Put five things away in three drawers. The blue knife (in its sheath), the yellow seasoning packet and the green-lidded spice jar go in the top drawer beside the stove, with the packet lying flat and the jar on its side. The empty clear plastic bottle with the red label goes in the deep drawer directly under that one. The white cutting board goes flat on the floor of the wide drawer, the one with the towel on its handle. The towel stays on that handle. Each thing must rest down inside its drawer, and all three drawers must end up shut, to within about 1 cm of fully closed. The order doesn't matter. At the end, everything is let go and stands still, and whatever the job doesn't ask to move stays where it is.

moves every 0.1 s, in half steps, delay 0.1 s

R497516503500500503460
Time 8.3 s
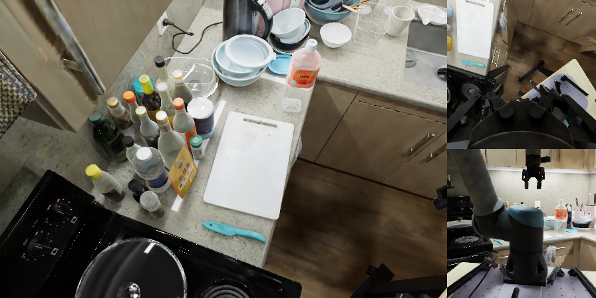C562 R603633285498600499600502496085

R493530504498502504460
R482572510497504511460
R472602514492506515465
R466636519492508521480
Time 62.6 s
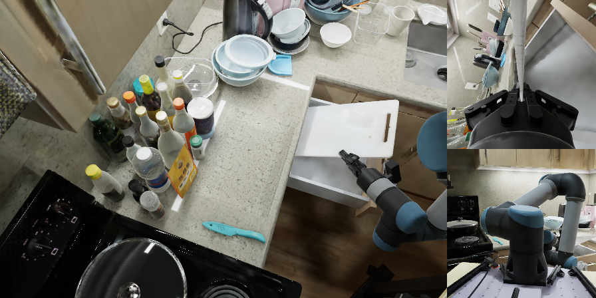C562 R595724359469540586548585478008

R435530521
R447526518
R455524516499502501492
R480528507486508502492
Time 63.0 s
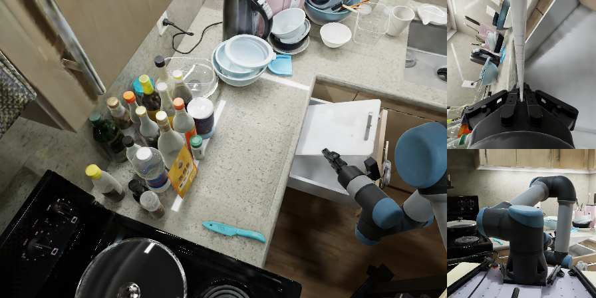C562 R583728363469540586548585478008

R499530501471512504492
R514536495460516506492
R517536495457516509491
R522544494458516513490
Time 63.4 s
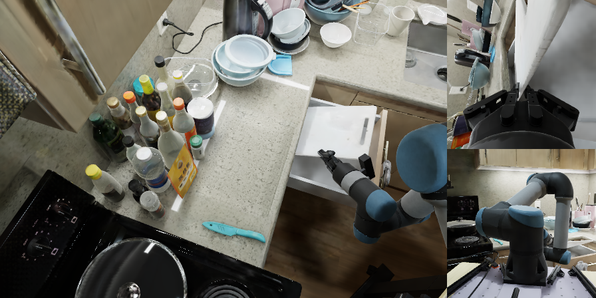C562 R582734363473553580543581460011

R524546494458514519488
R524552494462510523487
R523554493462506526485
R522556491469502525482
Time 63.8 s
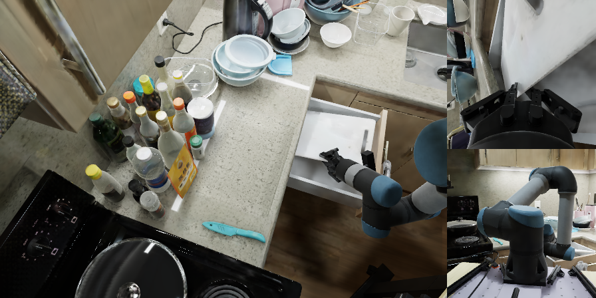C562 R586741363470568567530573439020

R519560491469500522479
R512552489478498509476
R506546489480498496474
R502530490491498492472
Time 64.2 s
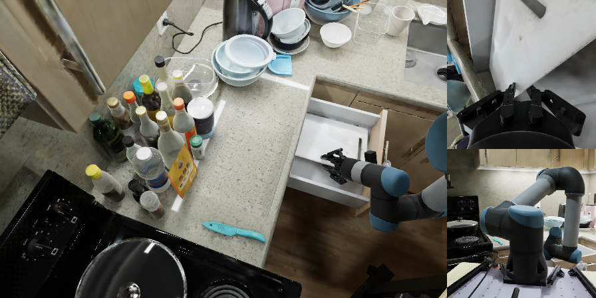C562 R589748362463574556523566428029

R502520493493500495471
R499510496497500500470
R500508494497500500470
R500508497499500499470
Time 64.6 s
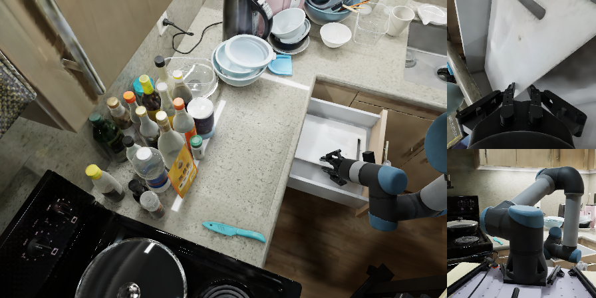C562 R589751362464577553524563426030

R500506497
R500506497
R500504497
R500504497
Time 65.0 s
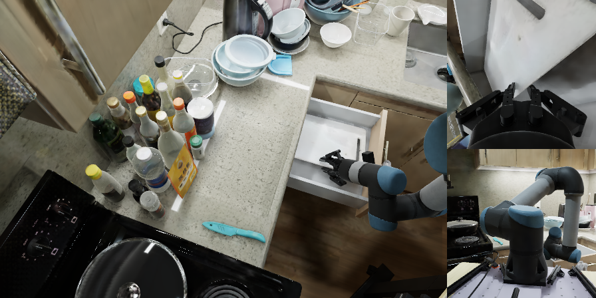C562 R589751361465577553525563426030

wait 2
R500500500500500500520
R500500500500500500520
R500500500500500500520
R500500500500500500518
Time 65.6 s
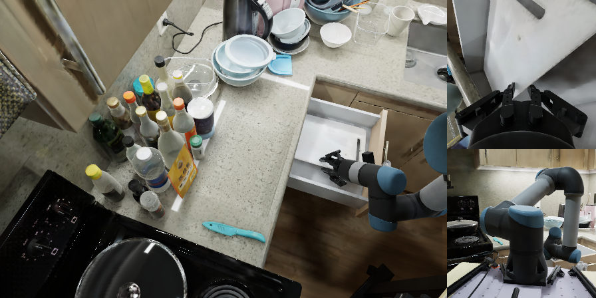C562 R589751361465577553525562426039

R500500500500500500505
hold
hold
hold
